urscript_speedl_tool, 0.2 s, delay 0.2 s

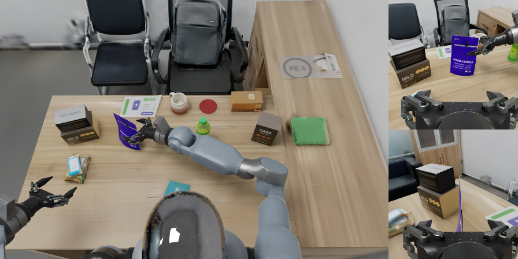R -301 1060 617, -82 42 40, 49 12 86, 103. L -473 948 334, 32 58 75, 93 -2 -38, 103. Camera 1197, -1 87 50, 100 1 0

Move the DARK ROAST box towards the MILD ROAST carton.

speedl(in_tool([0.045, -0.007, -0.125, 0.00, 0.00, 0.00]), a=5) # right
rq_move(0) # right
speedl(in_tool([0.000, 0.000, 0.000, 0.00, 0.00, 0.00]), a=5) # left
rq_move(0) # left
